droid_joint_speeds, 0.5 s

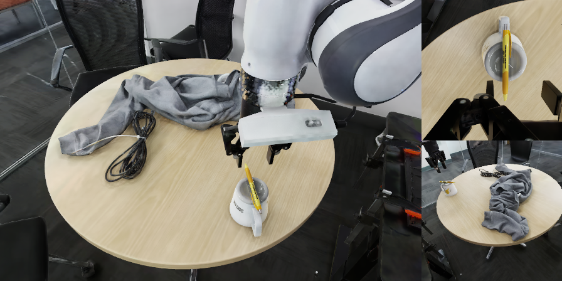R joints 26 14 -1 -129 -1 143 82, 489 226 187, 0 0 -100, 84 55 -1, 60. Camera 410 588 604, 31 -63 -71, -90 -44 0

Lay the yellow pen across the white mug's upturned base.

[0.01, 0.00, -0.01, 0.00, 0.00, 0.00, 0.00, 0.32]
